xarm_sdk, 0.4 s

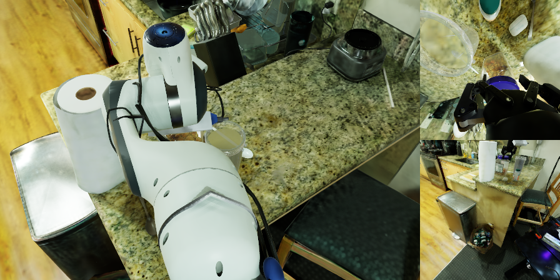R 763 56 159, 28 2 -96, -5 100 0, 88. Camera 155 9 824, 64 -4 -77, -7 -100 -1
arm.set_servo_cartesian([763.4, 55.7, 158.8, 179.8, 16.6, -177.0])
arm.set_gripper_position(850)

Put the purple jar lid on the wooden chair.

arm.set_servo_cartesian([779.8, 55.8, 157.9, 179.8, 16.9, -177.0])
arm.set_gripper_position(846)
